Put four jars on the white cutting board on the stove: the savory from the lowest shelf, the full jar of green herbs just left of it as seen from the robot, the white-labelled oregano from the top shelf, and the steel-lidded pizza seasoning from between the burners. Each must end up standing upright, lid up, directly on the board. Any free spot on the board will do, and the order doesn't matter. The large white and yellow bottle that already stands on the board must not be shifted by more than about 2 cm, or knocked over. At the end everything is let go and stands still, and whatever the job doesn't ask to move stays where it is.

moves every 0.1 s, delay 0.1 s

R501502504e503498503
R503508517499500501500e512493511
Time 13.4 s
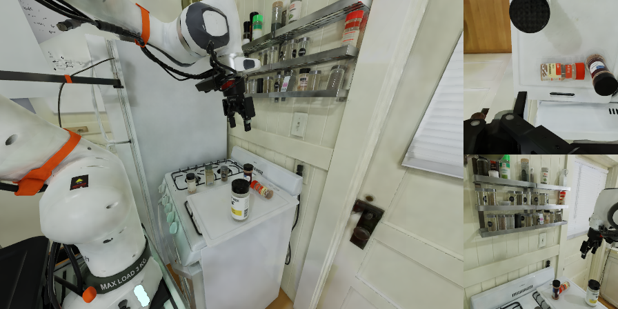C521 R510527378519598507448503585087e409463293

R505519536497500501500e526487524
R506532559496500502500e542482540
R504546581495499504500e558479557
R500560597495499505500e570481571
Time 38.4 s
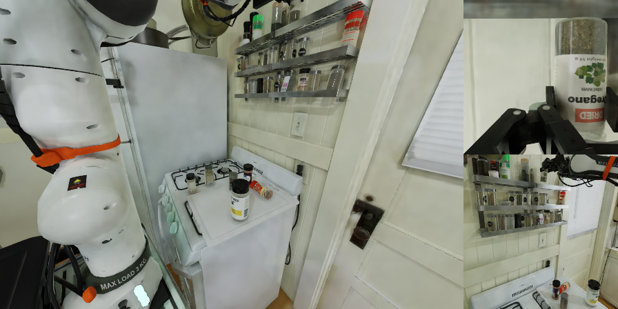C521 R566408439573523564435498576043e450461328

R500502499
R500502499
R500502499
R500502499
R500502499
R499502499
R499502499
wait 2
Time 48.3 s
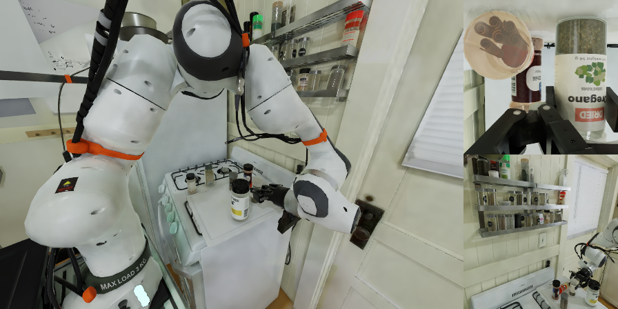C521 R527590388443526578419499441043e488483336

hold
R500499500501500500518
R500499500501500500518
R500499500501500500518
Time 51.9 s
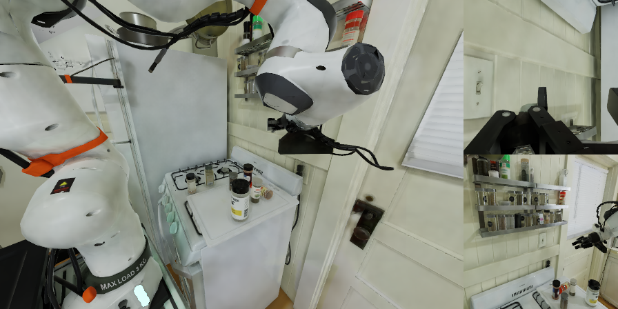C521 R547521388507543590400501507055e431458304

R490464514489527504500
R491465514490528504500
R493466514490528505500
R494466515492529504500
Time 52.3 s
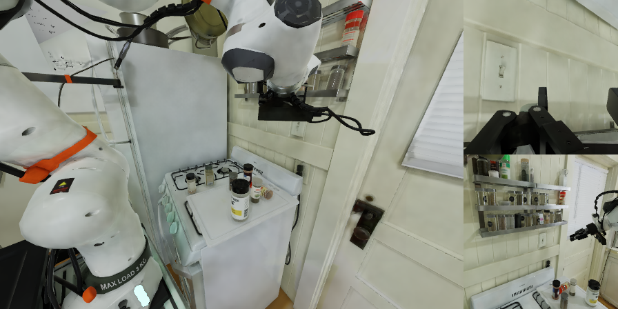C521 R545509395527553580405500532055e418459302

R496464517494529504500
R497461522498530502500
R499459526501530500500
R498460530505529497500
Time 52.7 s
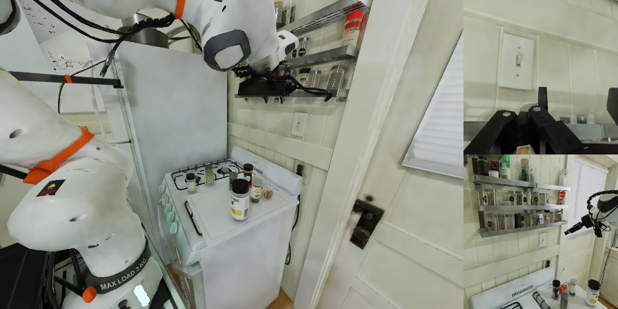C521 R543498404546559567417501556055e409461308

R497461532508529495500
R496462536510527492500
R494463538511526489500
R493466538510523489500
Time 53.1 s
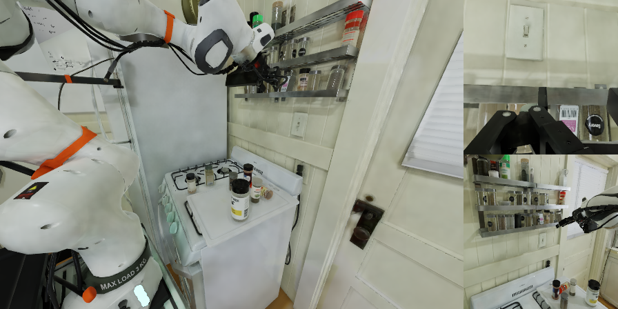C521 R541488417565551556434500575055e403464320

R493470536508520489500
R493471534507518490500e472528554
R496476521506514492500e479523539
R495477522505510493500
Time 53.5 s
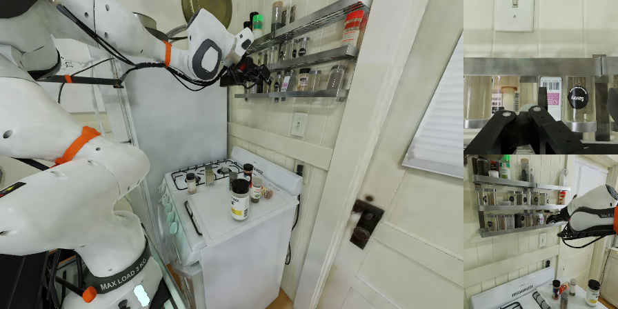C521 R539483430577543548447500585055e397469334

R493477527505506493500
R492476533505504493500
R493479529504503494500
R496480526503503495500
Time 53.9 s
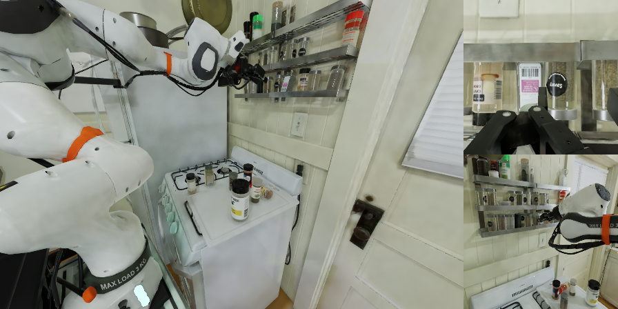C521 R536479440580539546450500586055e396473341

R498481522503503496500
R499482520502503497500
R499484517502503497500
R499485515502503498500
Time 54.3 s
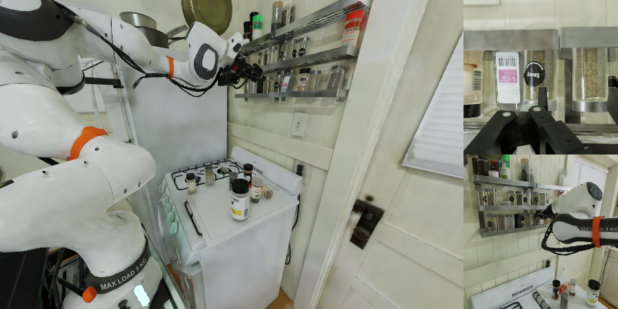C521 R536477446581537546450500587055e397475346

R499487512502503498500
R498488510501502498500
R498488509501502498500
R498488509501502498500
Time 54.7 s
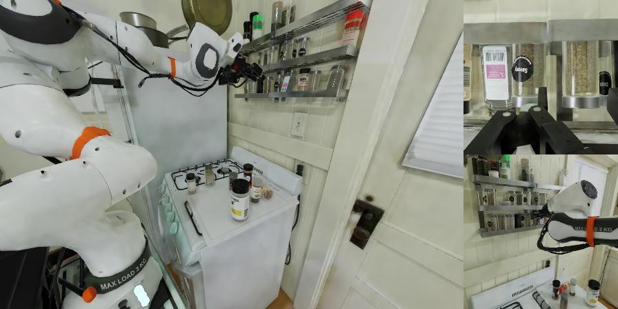C521 R536476450581537546450500587055e398475349

R498488510502502498500
R498489507502503498500
R498490504501503498500
R498491502501503497500
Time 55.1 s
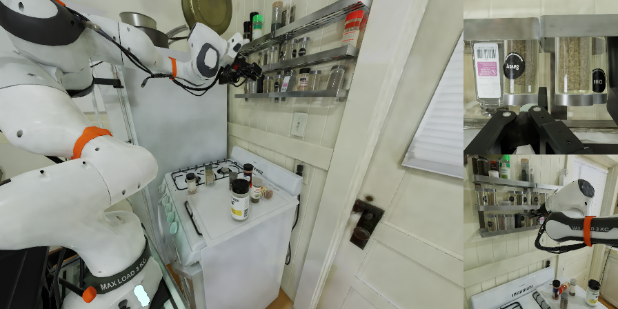C521 R536475452581537546450500587055e399476350

R498491500501502497500
R498491500501502497500e496504502
R498491500502502498500
R498491500502502498500
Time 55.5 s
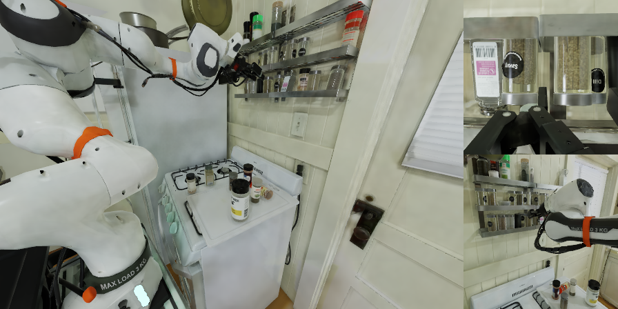C521 R536475453581536546451500587055e398476350

R499493499
R499495498
R500497497
R500498497
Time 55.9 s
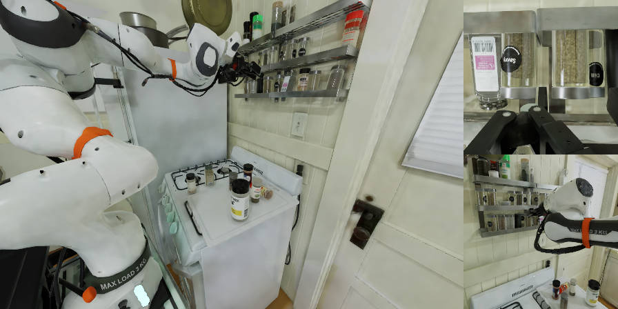C521 R536473453582535545452500588055e398477351

R501499498
hold
hold
hold
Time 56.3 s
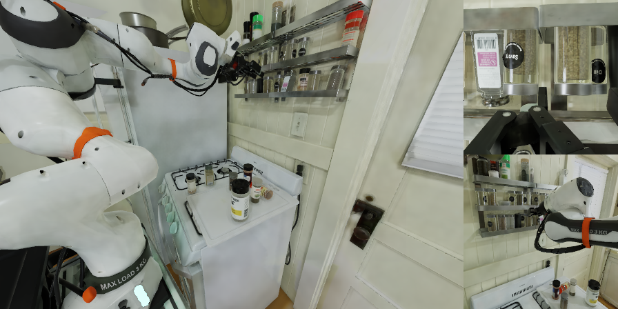C521 R536473452582535545452500588055e398477352

hold
R504506508
R509511515
R516514519
R521515521
R523511521
R521507520
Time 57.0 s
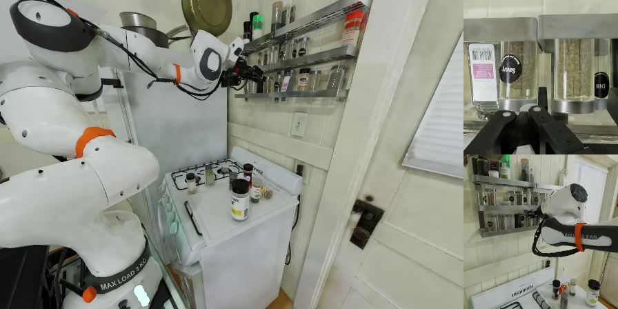C521 R541478455583534543454501589055e401478355

R516503519
R512501517501497501500
R509499516502497501500
R508499515502497502500
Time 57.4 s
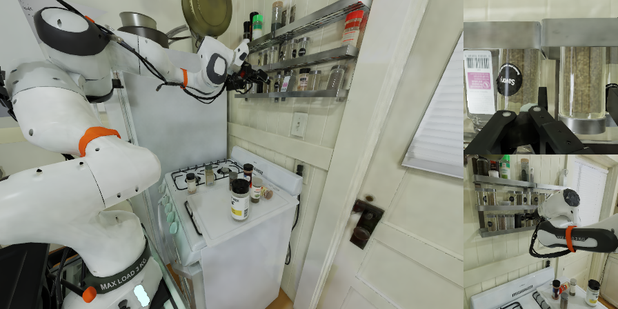C521 R546480457584534542455502589055e405479359

R508499514502497502500
R506498513501497502500
R506498512501497502500
R507498512502497502500
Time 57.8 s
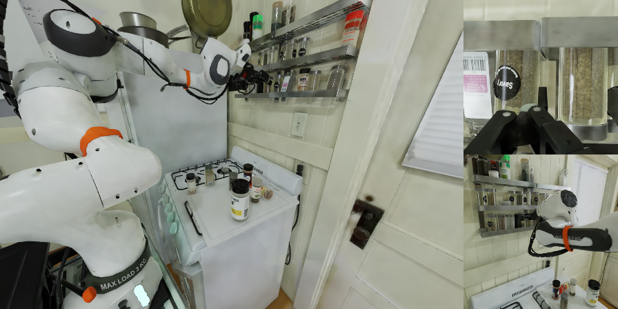C521 R548481459584534542455502589055e407479361

R505498512502497502500
R503498511502497502500
R501497510502497501500
R499497510501496501500
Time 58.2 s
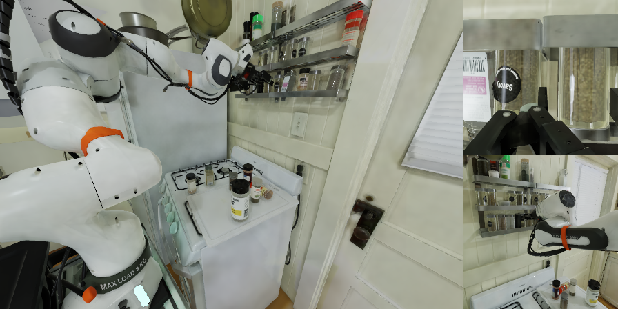C521 R550481459584534542455502589055e409479361

R499497510501496501500
R499498508501497502500
R500498505
R500499502
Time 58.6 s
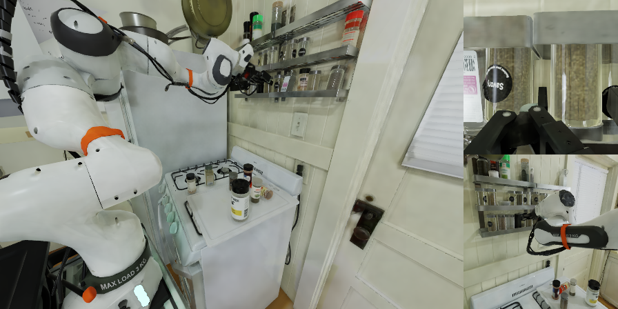C521 R550480461583534545453499588055e410478361

hold
hold
R499502500
R499502500
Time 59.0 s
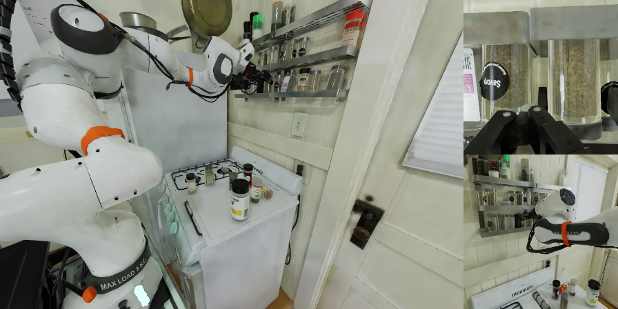C521 R550480462582535546452499588055e411477360

hold
hold
hold
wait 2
R500500498500501500460
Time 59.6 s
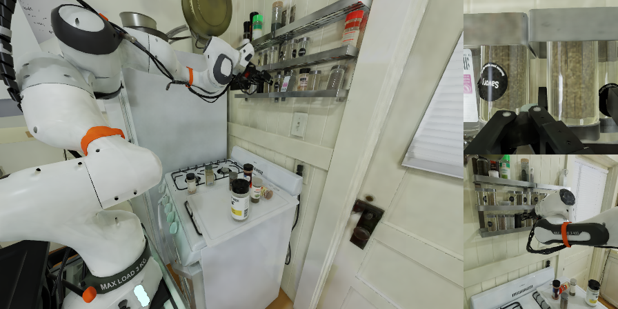C521 R550480462582535546451500587055e411477360

R500500498500501500460
R500500498500501500460
R500501498500501500460
R500501498500501500460
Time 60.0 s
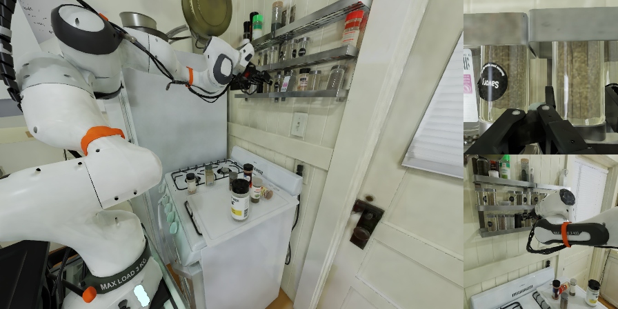C521 R550480462582535546451500587044e411477360

R500501498500501500460
hold
hold
hold
hold
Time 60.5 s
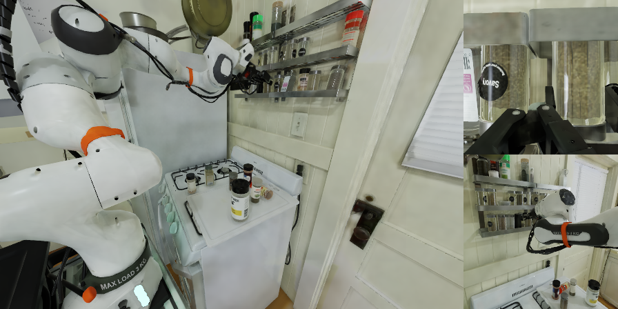C521 R550480462582535545452500588044e411477360

R500495499
R500489499
R500484500
R498479502
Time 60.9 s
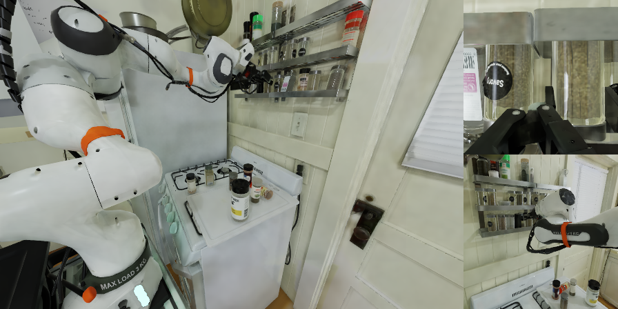C521 R550480461582536544453501588044e411477360

R498480503
R498484504
R498489503
R498491503
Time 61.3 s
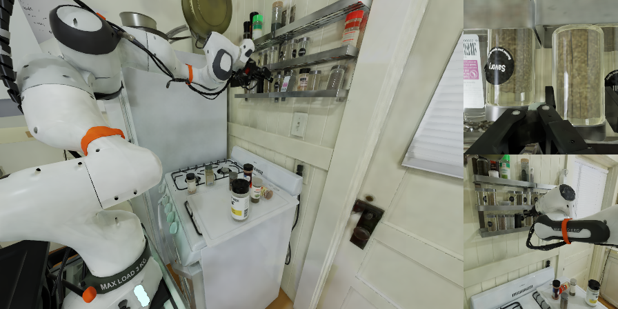C521 R550477461582536544453500588044e411477360

R499492503
R499492503
R499492502
R500494502
R500497501
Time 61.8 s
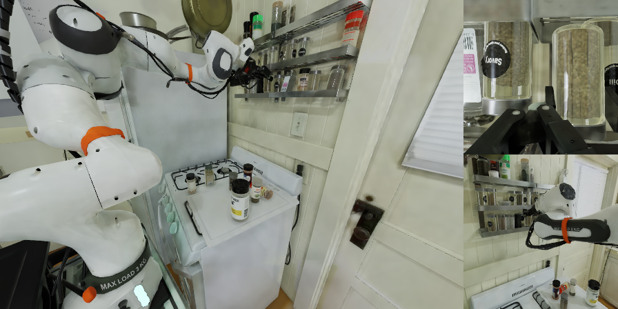C521 R549475461583535545452500588044e411477360

hold
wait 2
R495501497
R490501494
R478501487
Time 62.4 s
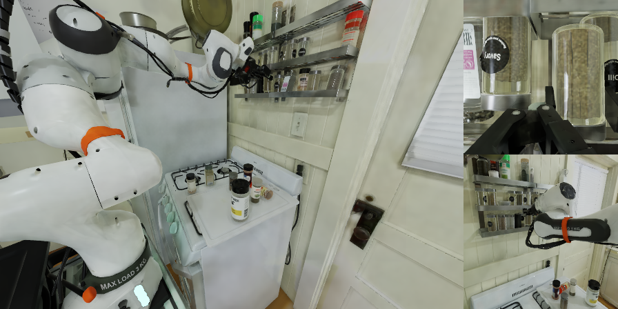C521 R549474461583534545452500588044e410477359

R468503482
R459505477
R455506474
R465505476
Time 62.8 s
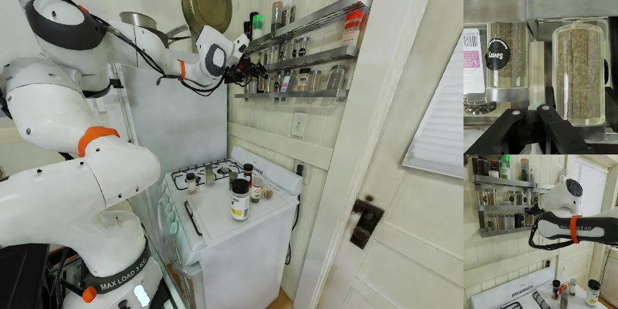C521 R539473458581536546451499587044e404476354

R477505466
R488506456499502499490
R494507456
R504509456497498501490
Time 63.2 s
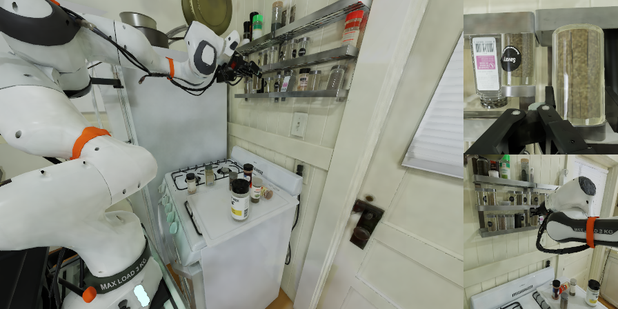C521 R534473450582536545452498588044e397476348

R512510457496495502490
R516511461496493503490
R520516463497490505490
R523520466497488506490
